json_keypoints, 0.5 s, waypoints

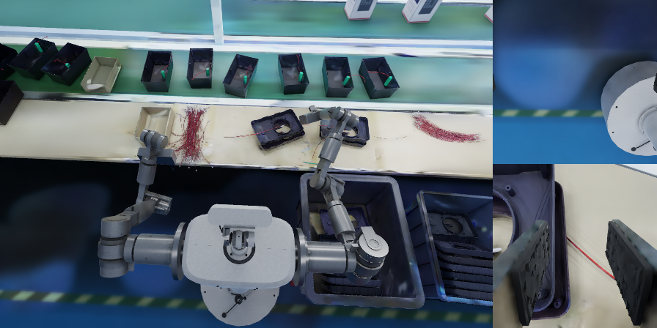R 780 -320 129, 54 23 -81, 39 -92 0, 33. L 482 430 25, 0 0 -100, 0 -100 0, 94. Camera -149 -14 1324, 46 1 -89, 4 -100 1
{"right": {"points": [714.9, -347.9, 225.7, 769.8, -296.0, 128.8, 790.0, -344.4, 128.5]}, "left": {"points": [481.2, 429.3, 144.8, 481.4, 372.7, 24.6, 482.0, 486.7, 24.9]}}

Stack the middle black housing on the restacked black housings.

{"right": {"points": [714.3, -326.5, 221.2, 766.6, -274.9, 122.9, 787.8, -321.9, 123.0]}, "left": {"points": [481.2, 429.7, 144.8, 481.4, 372.9, 24.7, 482.0, 486.9, 24.9]}}
